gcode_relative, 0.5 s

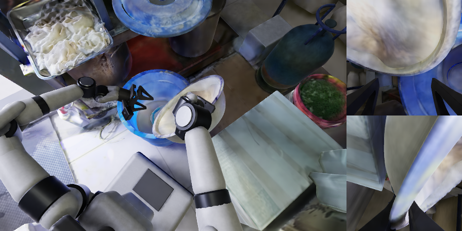R 458 -26 753, 49 -35 -80, 15 94 -32, 13. L 394 217 610, 43 -71 -56, -58 25 -77, 65. Camera 216 -51 1324, 26 19 -95, 58 -81 0

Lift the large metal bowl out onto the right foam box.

T1 G91 G1 X22.9 Y-4.6 Z3.5 A0.0 B0.0 C-3.4 S0.0
T2 G91 G1 X2.0 Y4.3 Z-27.4 A-4.6 B-1.9 C1.6 S64.4
